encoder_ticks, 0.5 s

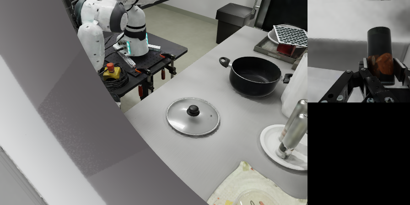R joints -68 75 -5 -94 -121 159 147, 123 -518 -225, -24 -45 -86, 97 -15 -19, 41. Camera 891 -884 783, -49 57 -67, 76 65 0
1278,2906,1987,980,674,3856,3725,41

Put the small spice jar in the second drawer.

1165,3030,2067,1109,675,3900,3735,1
